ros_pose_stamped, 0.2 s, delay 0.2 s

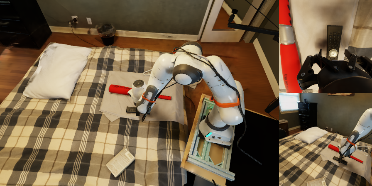R 514 21 26, -1 -1 -100, -36 93 -1, 87. Camera 231 620 1187, 24 -53 -81, -91 -42 0
pose: {position: {x: 0.5137, y: 0.0207, z: 0.0258}, orientation: {x: 0.184, y: -0.983, z: 0.004, w: 0.003}}
gripper: {position: 0.0865}

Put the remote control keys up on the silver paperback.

pose: {position: {x: 0.5209, y: 0.0206, z: 0.0157}, orientation: {x: 0.177, y: -0.984, z: -0.001, w: -0.003}}
gripper: {position: 0.0870}
